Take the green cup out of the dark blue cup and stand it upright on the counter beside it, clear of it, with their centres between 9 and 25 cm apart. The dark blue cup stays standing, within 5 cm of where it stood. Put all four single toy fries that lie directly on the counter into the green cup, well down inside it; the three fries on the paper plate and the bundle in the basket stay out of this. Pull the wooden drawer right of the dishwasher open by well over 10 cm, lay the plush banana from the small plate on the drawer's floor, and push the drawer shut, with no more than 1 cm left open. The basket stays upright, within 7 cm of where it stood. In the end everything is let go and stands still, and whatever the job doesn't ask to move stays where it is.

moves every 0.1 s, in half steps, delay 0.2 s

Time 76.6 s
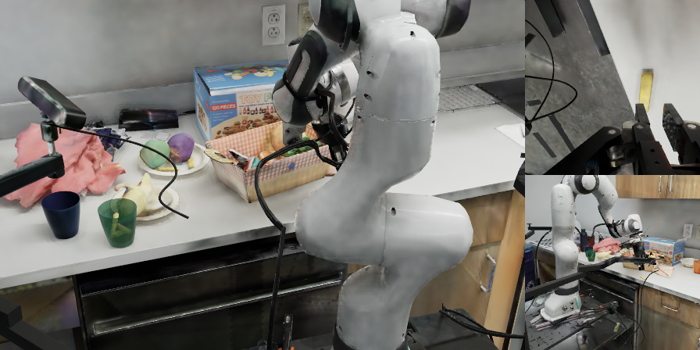C529 R547692584531595500498500600019e543563484

R501496497
R502496496
R502496496
R502496496
R501496497
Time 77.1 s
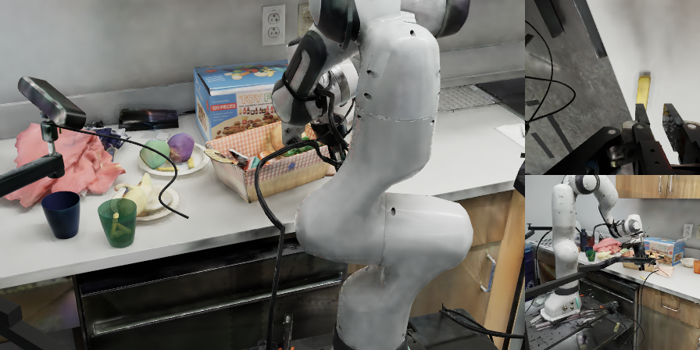C529 R547692584530595500497501600019e543563485

R501496497
R501496497
R501496497
R502518496502502499506
R505534497500502500506
R507540496
R505548497
R506550498
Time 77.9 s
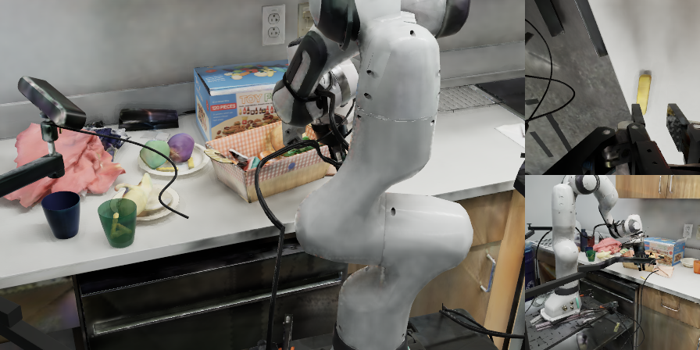C529 R547693584531595500496501600026e543563486

R504548500
R504544500
R504540500
R503536501
R503534501
